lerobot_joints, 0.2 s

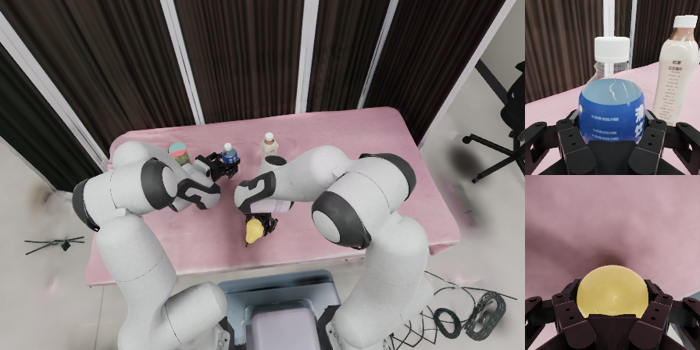R joints 26 16 9 -139 32 146 3, 355 48 47, -25 24 -94, -67 -74 -1, 68. L joints 23 31 -22 -127 -128 126 124, 646 133 115, 75 -63 -21, -65 -76 0, 58. Camera -140 29 1135, 56 -1 -83, -7 -100 -3
{"right_j1.pos": 25.6, "right_j2.pos": 15.7, "right_j3.pos": 8.5, "right_j4.pos": -139.0, "right_j5.pos": 32.0, "right_j6.pos": 145.6, "right_j7.pos": 2.8, "right_grip.pos": 80, "left_j1.pos": 23.4, "left_j2.pos": 31.2, "left_j3.pos": -22.5, "left_j4.pos": -126.6, "left_j5.pos": -128.4, "left_j6.pos": 126.4, "left_j7.pos": 123.8, "left_grip.pos": 68}

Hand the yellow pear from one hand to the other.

{"right_j1.pos": 25.8, "right_j2.pos": 6.5, "right_j3.pos": 7.2, "right_j4.pos": -140.5, "right_j5.pos": 28.5, "right_j6.pos": 137.7, "right_j7.pos": 7.4, "right_grip.pos": 32, "left_j1.pos": 23.4, "left_j2.pos": 31.3, "left_j3.pos": -22.3, "left_j4.pos": -126.6, "left_j5.pos": -128.3, "left_j6.pos": 126.8, "left_j7.pos": 123.7, "left_grip.pos": 21}
